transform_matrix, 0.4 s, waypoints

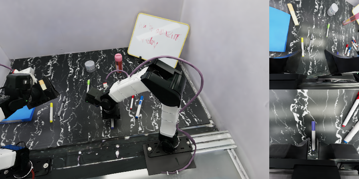R 190 -66 17, 46 -3 -89, -5 -100 0, 30. L 267 212 134, 78 -14 -61, 9 -94 33, 88. Camera -304 -102 765, 66 -10 -75, -15 -99 0
right matrix: 0.888 -0.053 0.456 0.190 -0.045 -0.999 -0.028 -0.066 0.457 0.004 -0.889 0.017; gripper: 0.030
left matrix: 0.615 0.092 0.784 0.267 0.314 -0.940 -0.136 0.212 0.724 0.329 -0.606 0.134; gripper: 0.088

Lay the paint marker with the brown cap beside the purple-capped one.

right matrix: 0.871 -0.044 0.489 0.193 -0.065 -0.998 0.025 -0.063 0.486 -0.054 -0.872 0.039
left matrix: 0.614 0.092 0.784 0.267 0.314 -0.940 -0.135 0.212 0.724 0.329 -0.606 0.134
